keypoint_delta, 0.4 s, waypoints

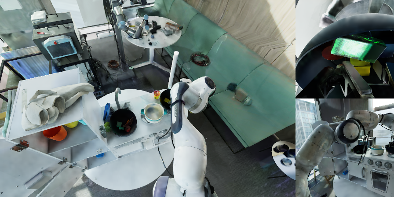R 156 781 510, -39 88 26, -59 -2 -80, 44. Camera 1284, 0 82 57, 100 0 0

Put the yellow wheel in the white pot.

R503500492474498467526501536
